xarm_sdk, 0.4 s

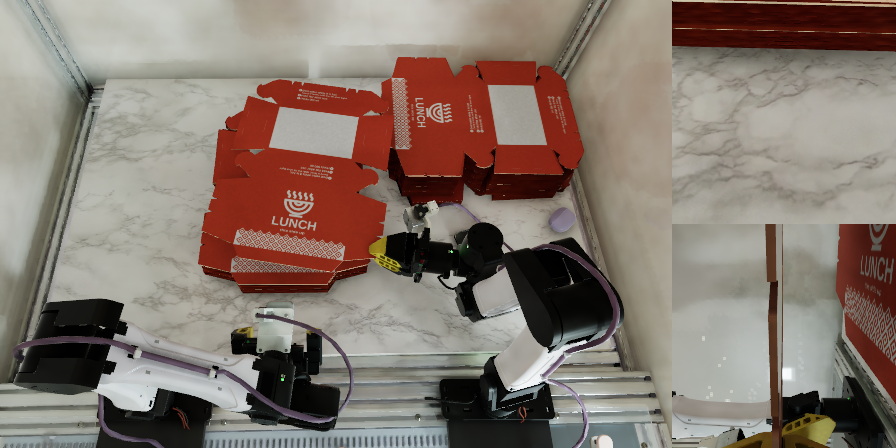R 233 -84 154, 13 99 -1, 0 -1 -100, 1. L 99 84 102, 74 0 -67, 0 -100 0, 93. Camera -136 0 967, 46 -1 -89, 0 -100 2
right.set_servo_cartesian([233.3, -83.6, 154.0, -90.6, -0.3, -7.6])
right.set_gripper_position(10)
left.set_servo_cartesian([98.8, 83.9, 102.1, -180.0, -47.9, 0.0])
left.set_gripper_position(850)

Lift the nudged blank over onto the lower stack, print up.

right.set_servo_cartesian([213.7, -70.3, 116.7, -92.7, -0.4, 2.6])
right.set_gripper_position(0)
left.set_servo_cartesian([99.0, 83.9, 102.3, -180.0, -48.0, 0.0])
